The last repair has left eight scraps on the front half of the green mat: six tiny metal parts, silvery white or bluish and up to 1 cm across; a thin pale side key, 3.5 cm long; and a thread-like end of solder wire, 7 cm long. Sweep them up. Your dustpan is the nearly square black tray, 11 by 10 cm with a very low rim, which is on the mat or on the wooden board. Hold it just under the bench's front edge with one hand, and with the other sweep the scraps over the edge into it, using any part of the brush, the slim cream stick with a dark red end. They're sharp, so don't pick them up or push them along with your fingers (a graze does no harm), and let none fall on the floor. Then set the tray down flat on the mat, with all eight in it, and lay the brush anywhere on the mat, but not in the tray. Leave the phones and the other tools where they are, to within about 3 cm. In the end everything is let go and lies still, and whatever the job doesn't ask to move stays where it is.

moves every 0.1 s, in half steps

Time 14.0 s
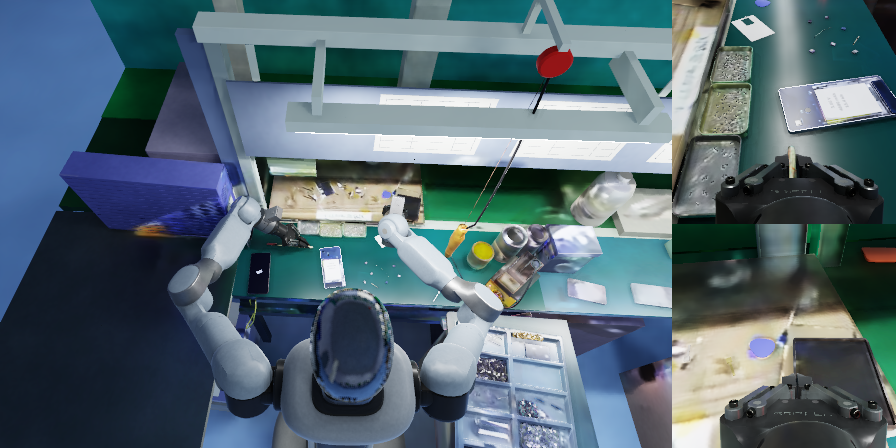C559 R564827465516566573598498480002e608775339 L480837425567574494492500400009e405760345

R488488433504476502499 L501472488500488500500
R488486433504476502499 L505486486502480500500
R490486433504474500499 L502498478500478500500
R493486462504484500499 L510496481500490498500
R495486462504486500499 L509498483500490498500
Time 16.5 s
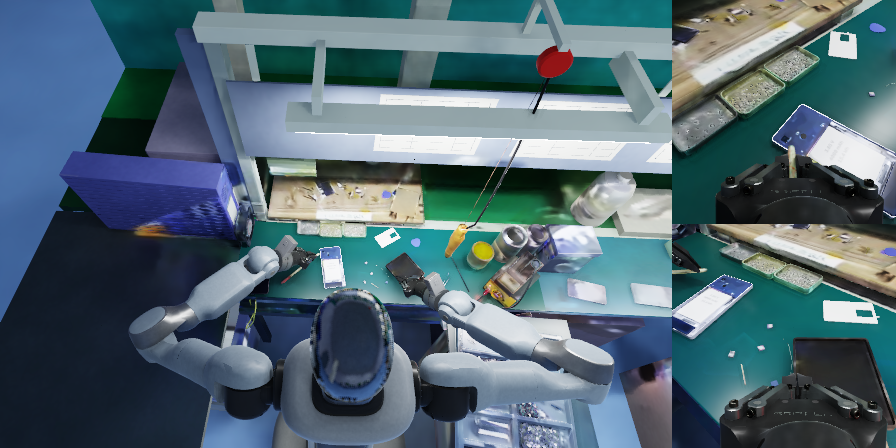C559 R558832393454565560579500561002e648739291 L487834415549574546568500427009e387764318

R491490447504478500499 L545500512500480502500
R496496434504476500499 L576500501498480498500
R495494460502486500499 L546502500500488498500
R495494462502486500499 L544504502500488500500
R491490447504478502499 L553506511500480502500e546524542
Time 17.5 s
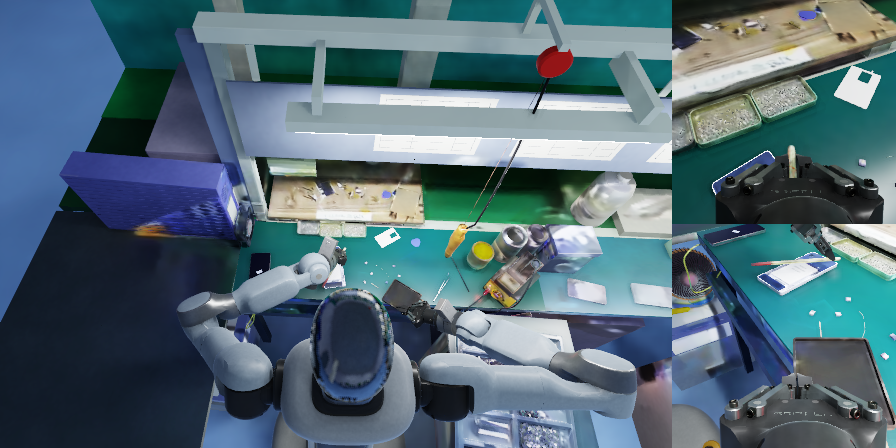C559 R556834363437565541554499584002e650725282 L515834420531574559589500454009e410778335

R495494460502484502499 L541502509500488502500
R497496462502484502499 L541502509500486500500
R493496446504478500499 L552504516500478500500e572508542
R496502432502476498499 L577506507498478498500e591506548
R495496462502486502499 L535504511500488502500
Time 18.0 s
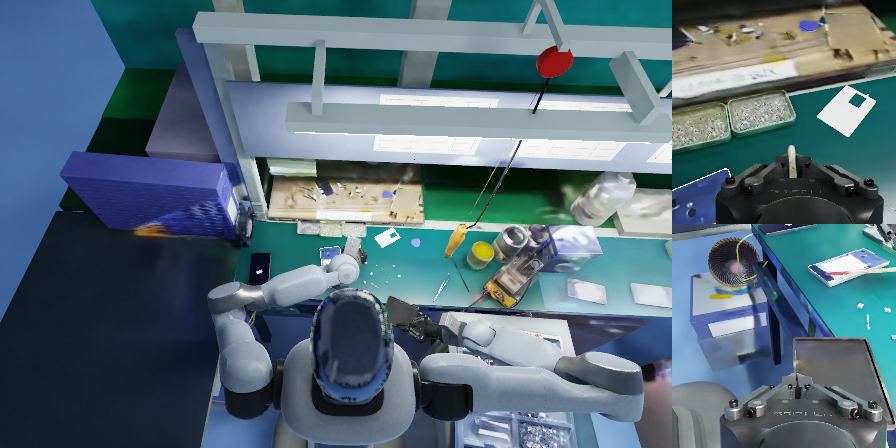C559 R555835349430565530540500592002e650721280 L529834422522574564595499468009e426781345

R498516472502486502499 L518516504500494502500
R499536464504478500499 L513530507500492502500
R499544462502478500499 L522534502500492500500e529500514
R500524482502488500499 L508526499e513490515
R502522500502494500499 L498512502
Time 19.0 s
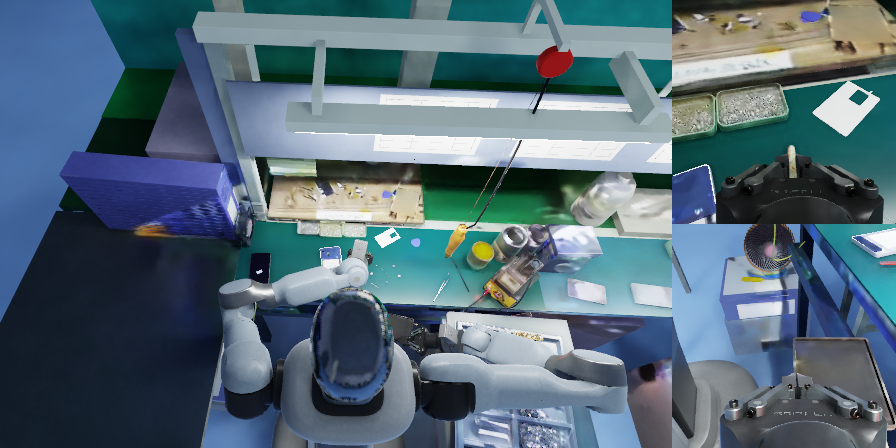C559 R556850341427565519525500597002e650731284 L532841424518574565596500473009e432781347

R499508508e499518494 L502508496e497490508
R499506506504496502499e499518494
R498506504 L498504500
R499506506 L500506500502500500500
R499504508504496500499 L500506500
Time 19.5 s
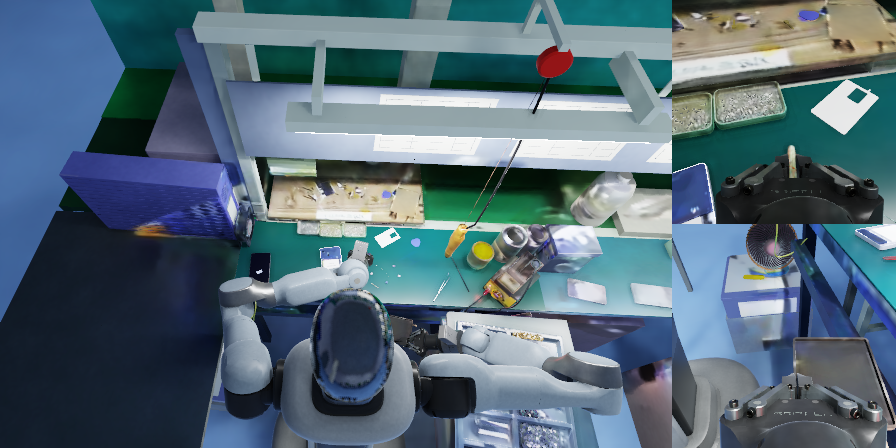C559 R556854340426565518523500597002e649735284 L533841424518573566596500473009e432780348

R499500508 L498506498
R499494510 L498506498
R497492510 L498506498
R497492510 L498504498
R497492510
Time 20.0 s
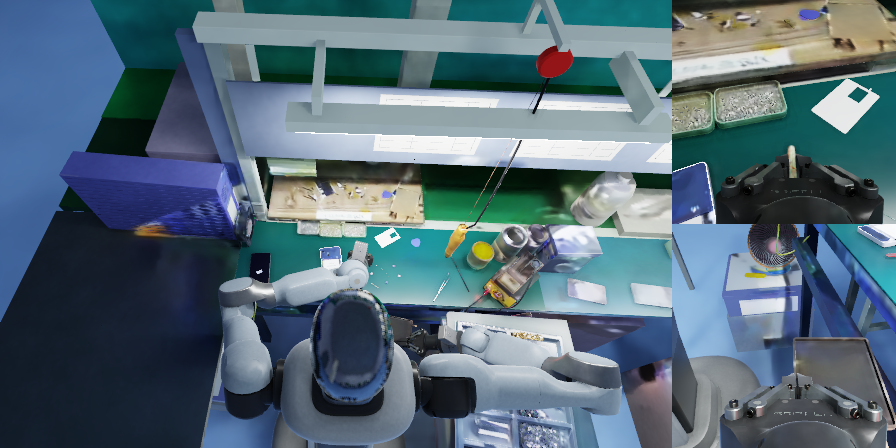C559 R556854341426565517523500597002e649735284 L533842424518573566596500473009e432780348

R497492510
R497494506
R498496502
R498496502
hold
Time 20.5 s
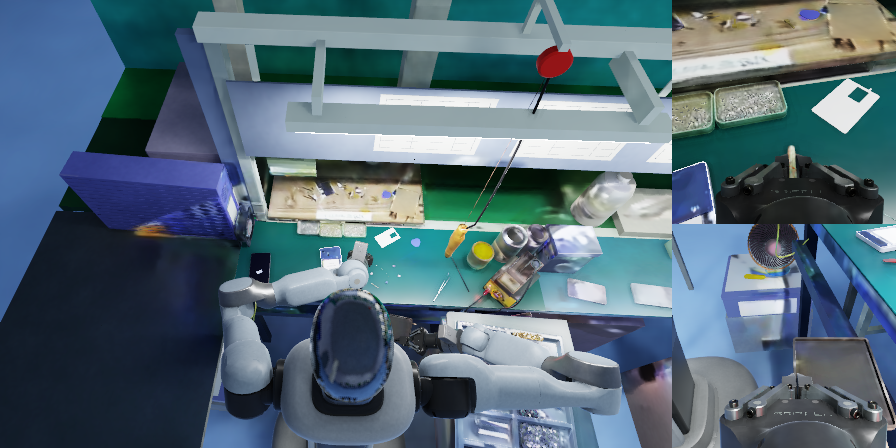C559 R556854342426565518522498598002e649735284 L533842424518573566596500473009e433780348

hold
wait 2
L516502495
L533502491502500500500
L553502483
L558502479
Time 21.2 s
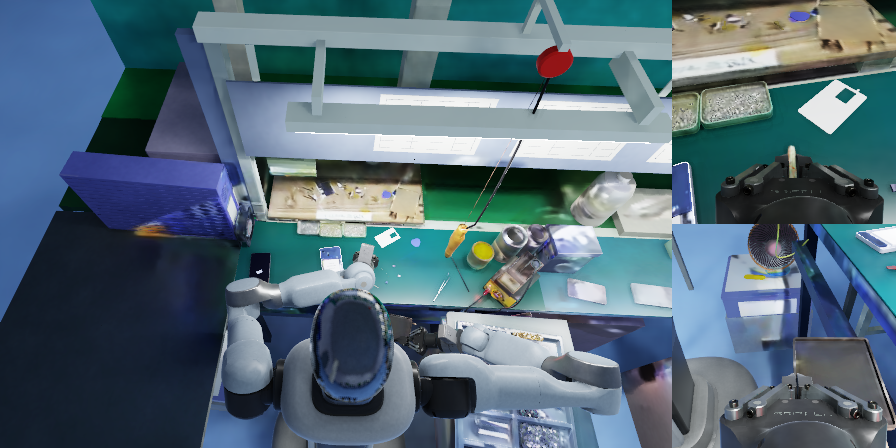C559 R556853342426565518522498598002e649735284 L539842422518572567596501474009e438782348

L562502479500502498500
L561502481
L559502483502502498500
L561502481e551518492
L553502483e549516492
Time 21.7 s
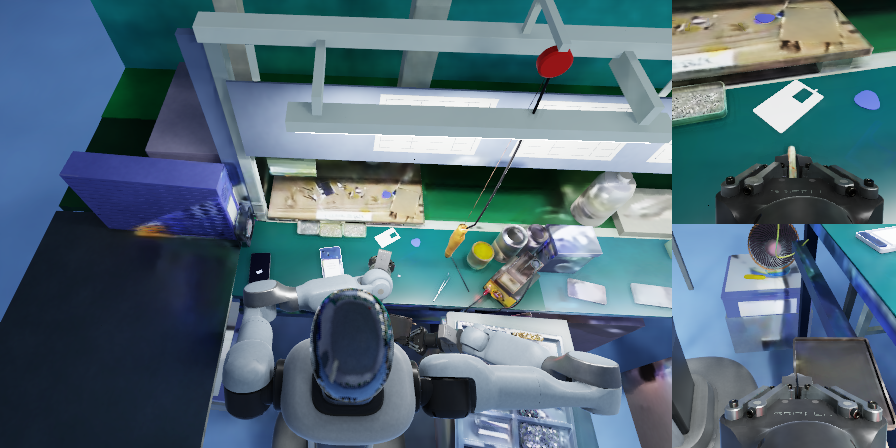C559 R556853342426565518522498598002e649735284 L553842418519571568596500473009e449785348

L549502484
L539502487
L523502492
L519502492502500500500
L521502492
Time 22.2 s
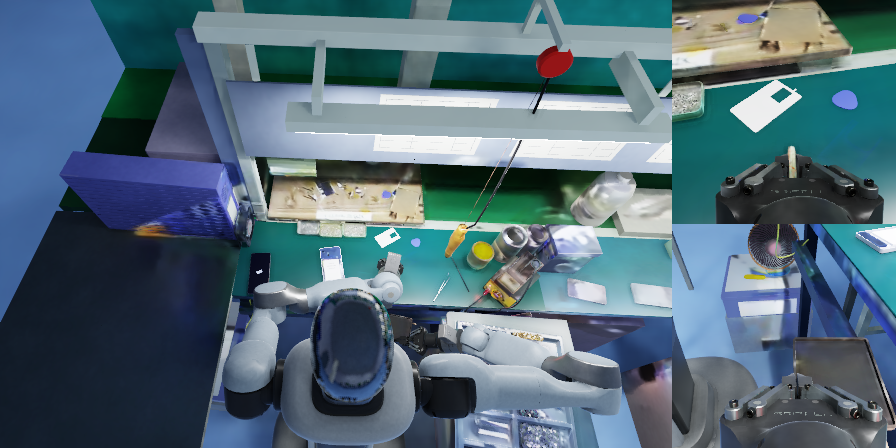C559 R556853342426565518522498598002e649735284 L560842416519570569596501473009e456786348

L523502490
L521502492
L519502492
L517502490
L519502490
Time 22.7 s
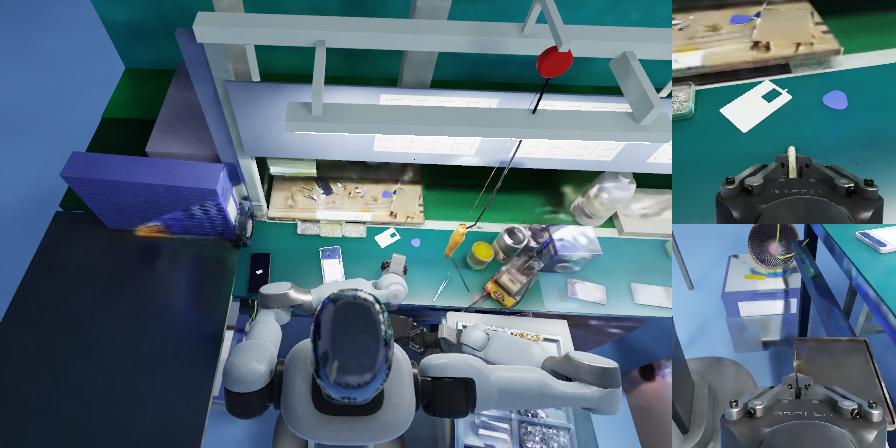C559 R556853342426565518522498598002e649735284 L563842415518570569596501473009e459786348

L519502490
L515502493e507492507
L508502495e501492508
L508502495
L508502495
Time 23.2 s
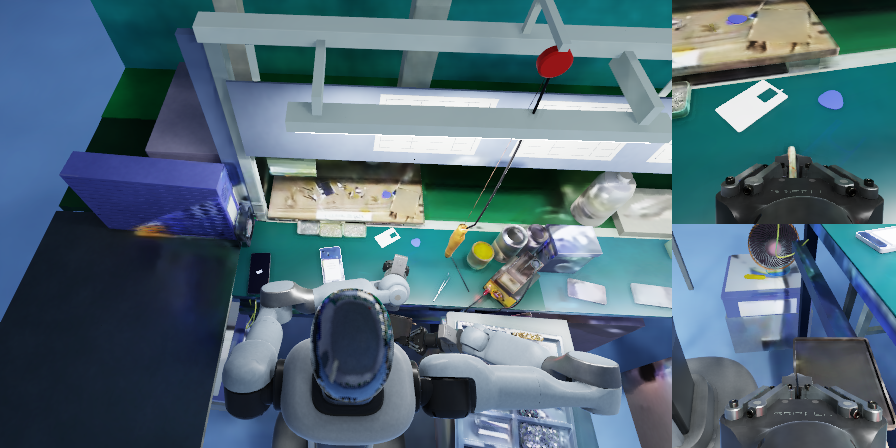C559 R556853342426565518522498598002e649735284 L564842415518570569596501473009e460785349

L508502495
L508502495
L508502495
L508502495
L508502495
L508502495
L508502495
L508502495
L508502495
L506482495498512498500
L504464498498522498500
L504466504502530498500
L513474509504536498500
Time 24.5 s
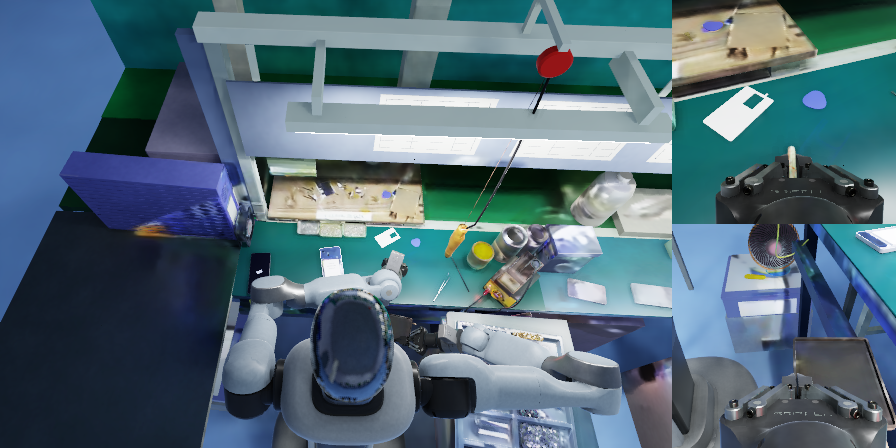C559 R556853342426565518522498598002e649735284 L566839413531571563590499456009e453781352

L511486507502538500500
L513486507502536500500
L513488509504536500500
L513490507504536502500e471434537
L507492511502536502500e475426538
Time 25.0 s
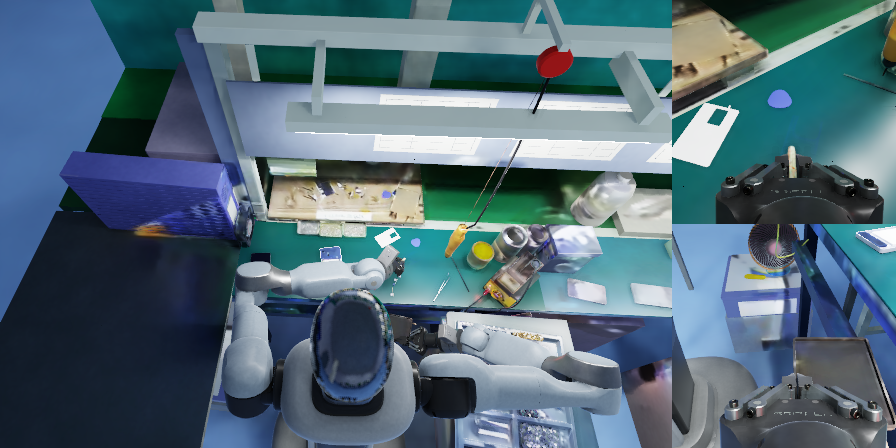C559 R556853342426565518522498598002e649735284 L570838412551571548569499428009e443770358

L509488515504536500500
L505492516504534502500
L507494511502536502500
L509492515502536502500e504438528
L506494520504534502500e512440525
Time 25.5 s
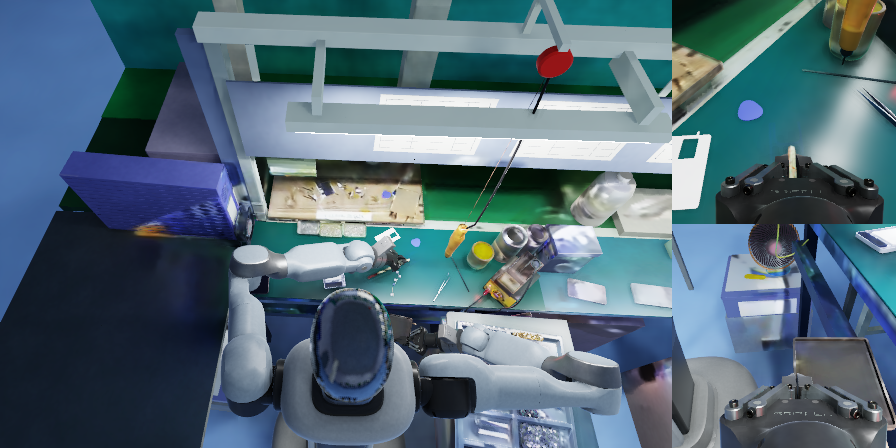C559 R556853342426565518522498598002e649735284 L573838411565571527540498409009e442757364

L510490517504536500500
L509492515504536500500
L508492519504534500500
L510494517504534502500
L510500519504534502500
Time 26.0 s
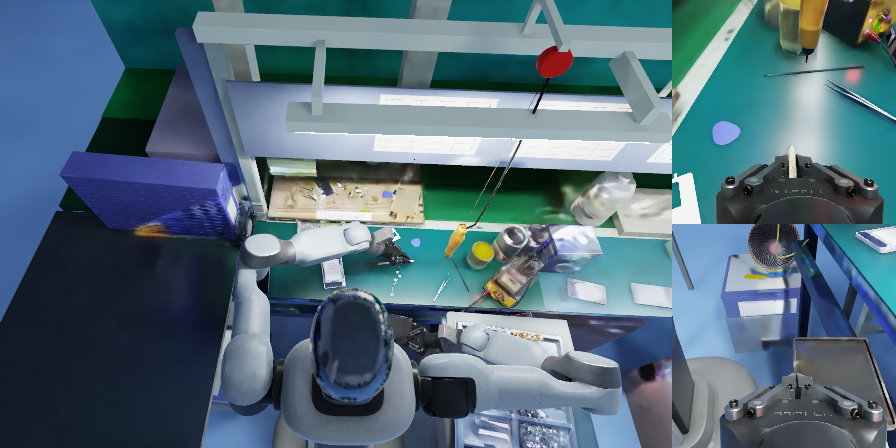C559 R556853342426565518522498598002e649735284 L576838410571570503506499400009e449749368

L510504519504532500500e552506501
L502504522504518500500e530514497
L500504520
L503504510
L504506504
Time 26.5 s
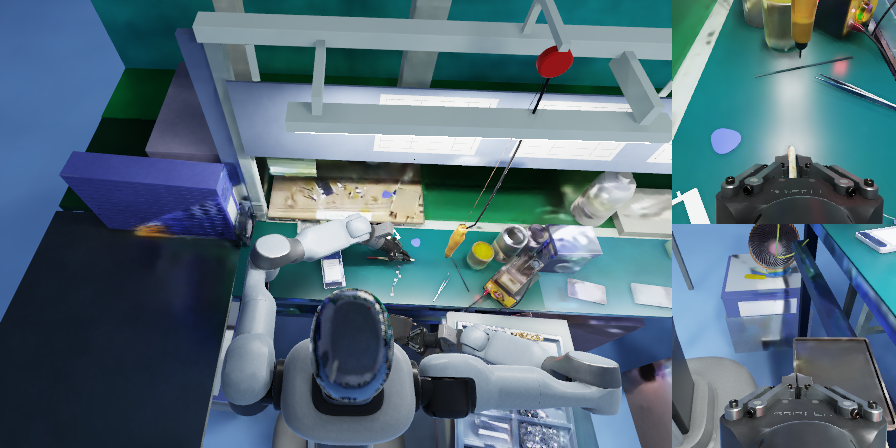C559 R556853342426565518522498598002e649735284 L576840413571570496495500400009e455751368

L504506502
L502508502e499520494
L502504502500500498500e497522494
L502502502
hold
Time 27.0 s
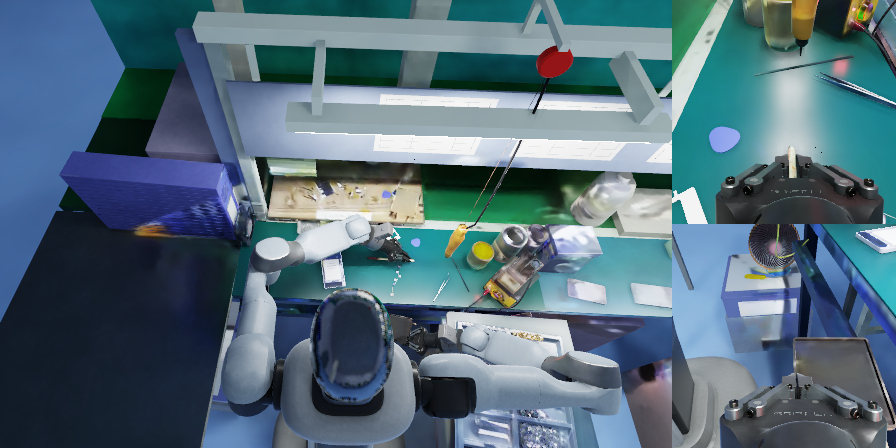C559 R556853342426565518522498598002e649736285 L577842413572570496495499400009e455754367

hold
hold
R504500528 L501502490
R511500557 L500502478
R515500579 L502502458500500498500
R517502577 L503502444
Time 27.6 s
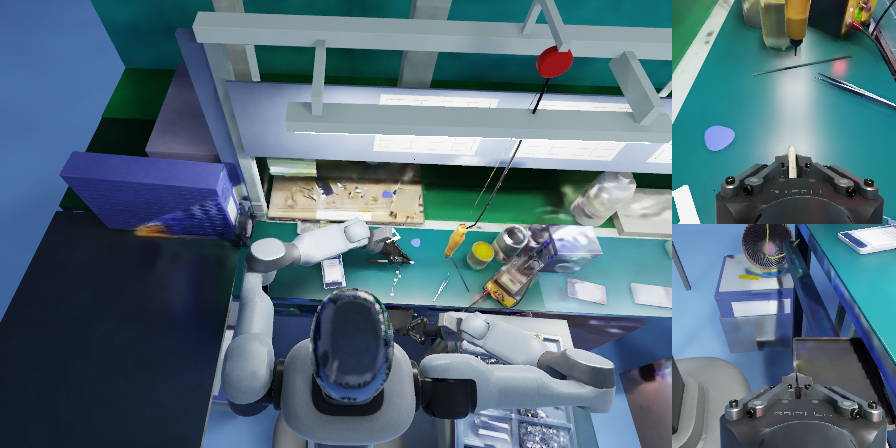C559 R557853352426565517521499598002e649739286 L576842410572569498497501400009e451754367

R510502547 L504502433
R506502518 L508502429498502498500e465530485
L508502429e464536483
L506502427
L506502427498502498500
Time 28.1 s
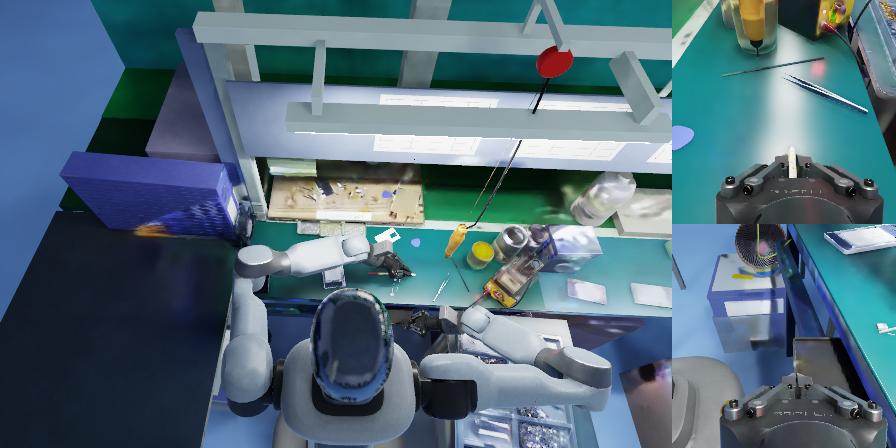C559 R558853356426565518522498598002e648742287 L576842397573568499498501400009e443759364

L506502429
L504502433
L505502441498502498500
L504502453
L501502468
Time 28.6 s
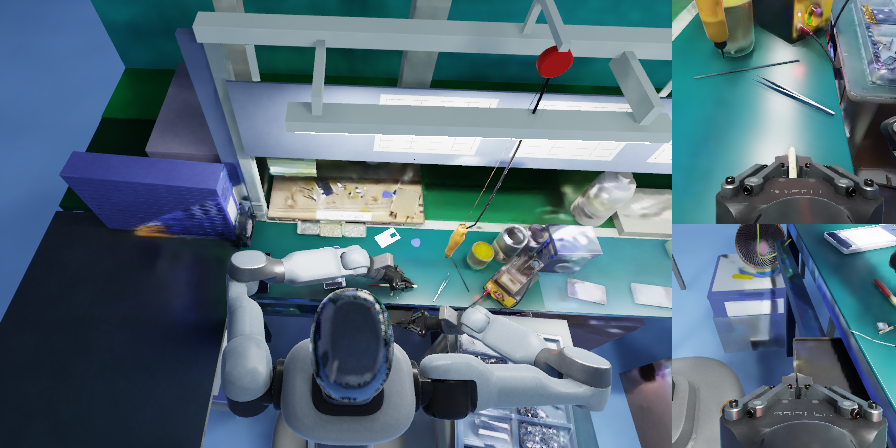C559 R558853356426565518522498598002e648742287 L577842386574567499498501400009e439762362

L502502472
L500502476
L500502476
L500502478
L500502480
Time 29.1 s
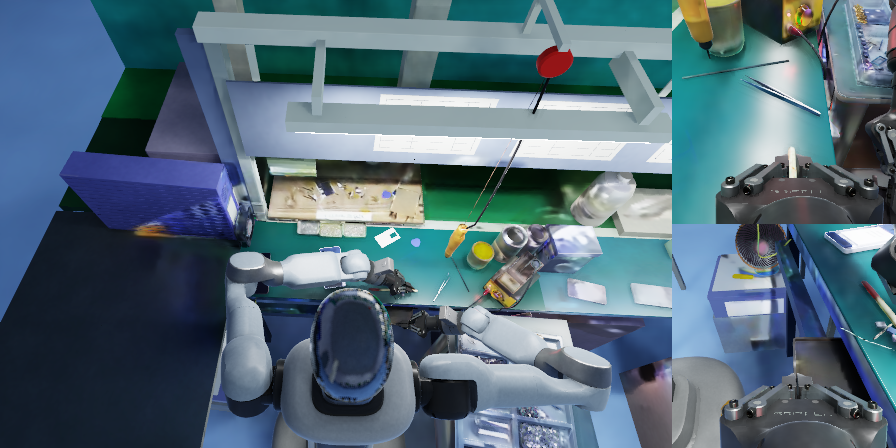C559 R558853356426565518522498598002e648742287 L577842382574567499498501400009e438763361

L500502480498500500500
L500502480
L500502482
L501502486
L501502490
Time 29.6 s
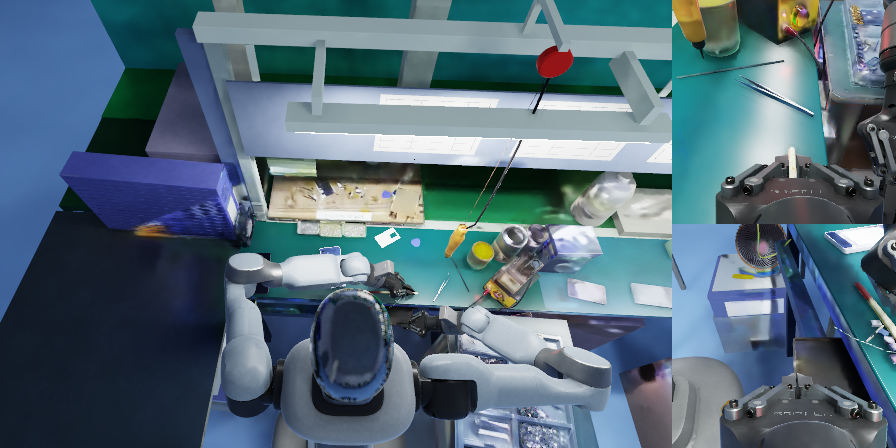C559 R558853356426565518522498598002e648742287 L577842380574567499498500400009e437763361

L501502492
L499502494
L499502494
L499502494
L500502496
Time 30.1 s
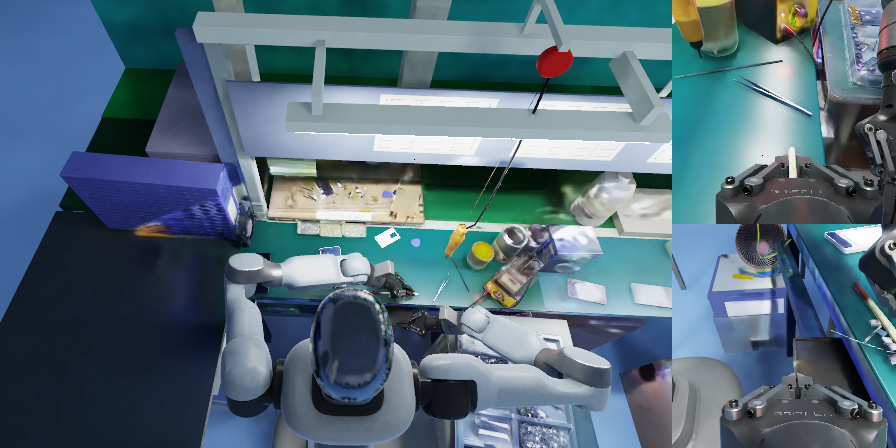C559 R558853356426565518522498598002e648742287 L577842379574567499498500400009e437763361

hold
hold
hold
hold
R492500501 L499502490500498498500
R486500501 L498502480
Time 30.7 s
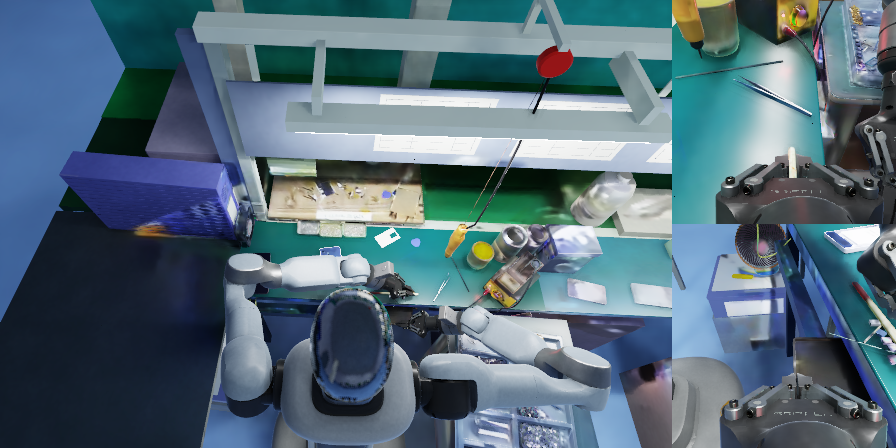C559 R558854356426565518522498598002e648742288 L577842379575567500499501400009e437764360

R488498501 L500502472500498498500
R496498500 L499502470
L499502468498498500500
L500502474
L500502476e496494502
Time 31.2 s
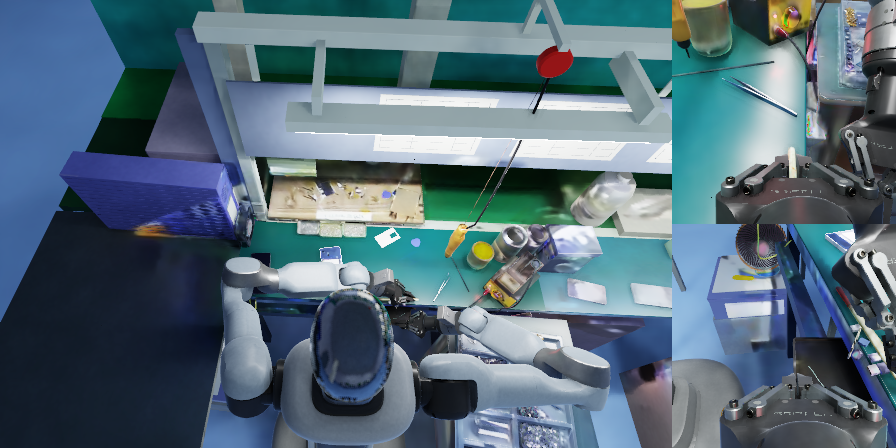C559 R557854356426565518522499598002e648743288 L577841374575566502502501400009e435766359

L499502484e499488506
L497502486500500500500
L499502486
L499502484
L499502484500498500500
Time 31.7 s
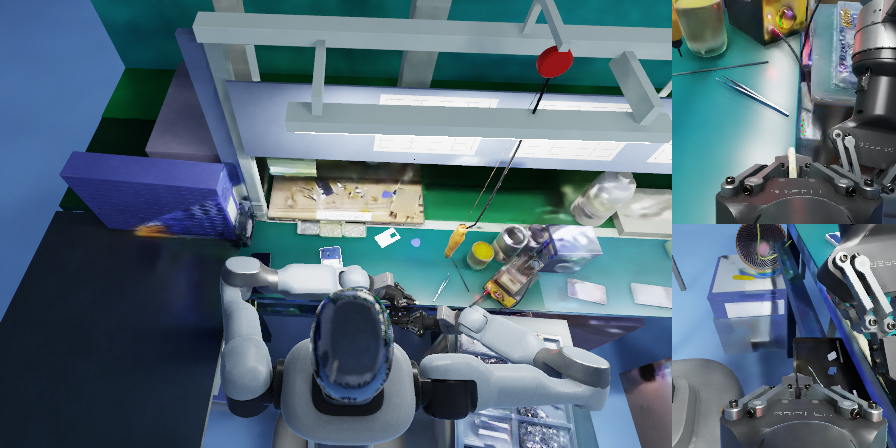C559 R556853356426565518522498598002e648743288 L577841371575566502502501400009e434765359

L499502488
L499502492e500492504
L498502496e503490506
L498502496
hold
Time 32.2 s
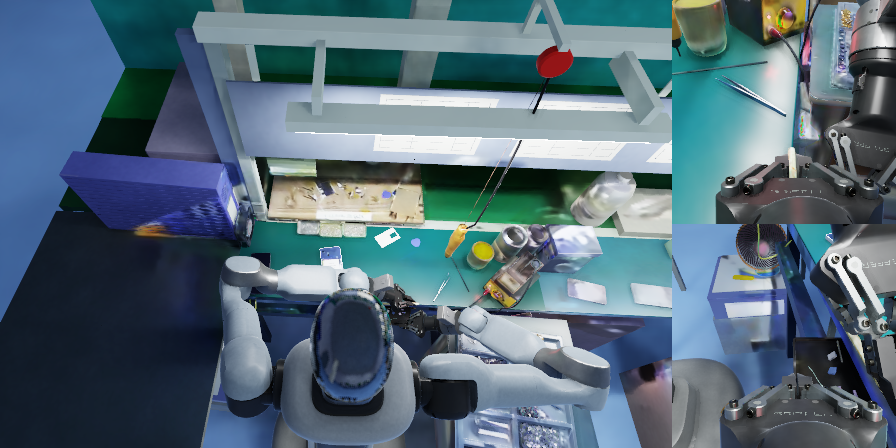C559 R556853356426565518522498598002e648742287 L577842370576565503503501400009e434764359

hold
R497500470 L497478508
R497500442 L495454516
R494500432 L495458555
R493494444 L493472585
R494490452 L488488597
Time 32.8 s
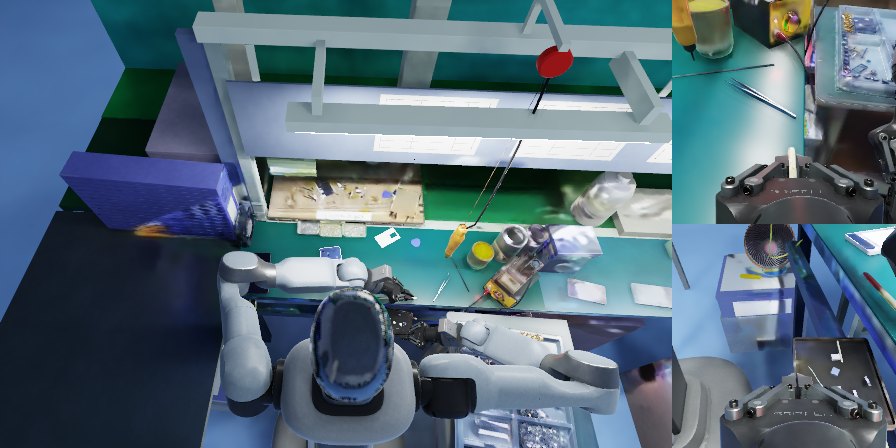C559 R556853345426565518522498597002e649736285 L574838376575567500501498400009e433760361

R495494466 L494486575
R496478482 L494484575
R499458494 L493484581
R498448498 L489486599504496498500
R494464501 L494486575
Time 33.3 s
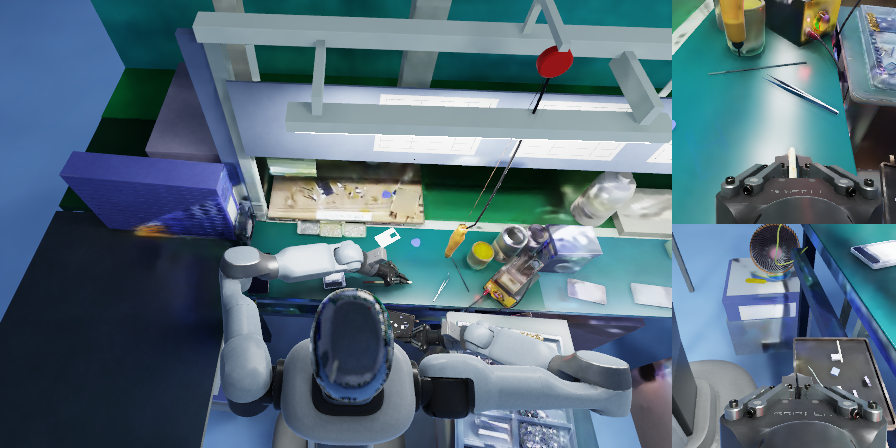C559 R556845342426565518522498598002e650728283 L572838391575567500502498400009e435757363

R496464498 L494486575506498499500
R498456498 L493484581
R498450502 L488484595506496497500e516498505
R496464500 L489488577506496497500e510504501
R496484500 L495492561
